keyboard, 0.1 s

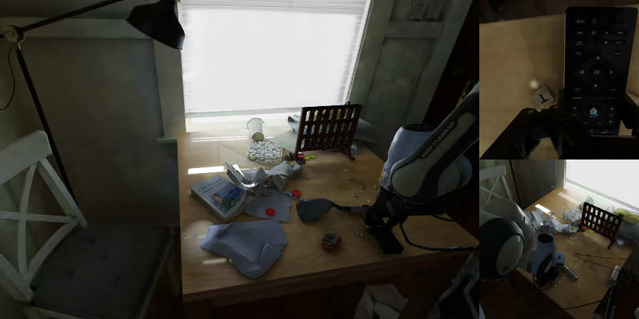R 443 618 611, 1 100 -1, -100 1 -8, 55. Camera 646, 2 53 85, 100 -3 0

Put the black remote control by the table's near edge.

> f3 x40
